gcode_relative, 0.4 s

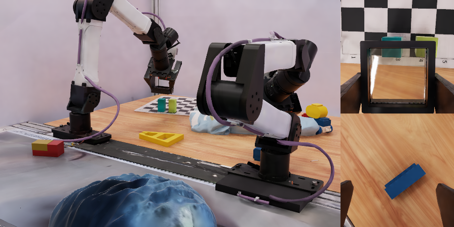R 142 -212 111, 49 67 -56, 81 -59 0, 86. L 414 301 102, 60 27 -75, 32 -94 -9, 69. Camera -823 -605 365, 80 56 -23, 58 -82 0

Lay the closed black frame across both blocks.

T1 G91 G1 X0.0 Y0.0 Z0.0 A0.0 B0.0 C0.0 S86.6
T2 G91 G1 X4.2 Y3.4 Z-17.2 A-0.3 B-0.1 C0.3 S28.1
